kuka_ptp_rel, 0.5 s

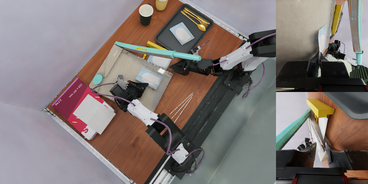R joints 42 98 22 52 29 97, 325 -81 55, 91 17 -38, -36 -17 -92, 35. L joints -6 121 76 -19 56 -31, 392 108 62, 15 -85 -51, 9 -50 86, 1. Camera 268 330 954, 14 -18 -97, -78 -62 0

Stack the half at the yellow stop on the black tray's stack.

R: PTP_REL {A1 -1.26, A2 2.08, A3 0.89, A4 1.63, A5 -1.29, A6 -0.74}
R: GRIP(34.0)
L: GRIP(0.0)
